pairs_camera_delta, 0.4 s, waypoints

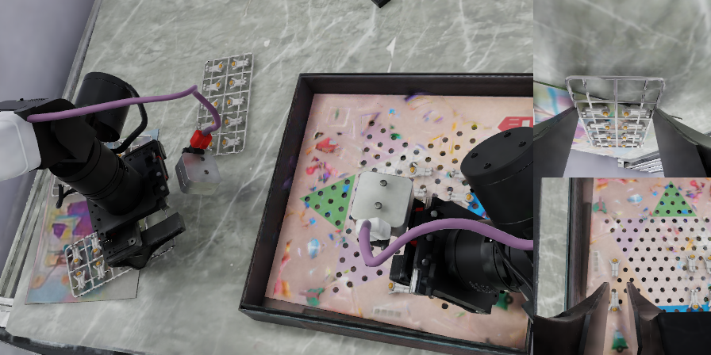R 143 88 670, -56 12 82, 24 -93 30, 19. L -164 71 897, 36 42 83, 31 79 -53, 77. Camera 718, -39 -42 -82

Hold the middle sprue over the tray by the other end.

R: position x=+0 y=+0 z=+0 rotation rx=+0.0 ry=-0.1 rz=+0.1 grip=-1 | L: position x=+0 y=-23 z=-33 rotation rx=+0.1 ry=+0.0 rz=-0.3 grip=-41
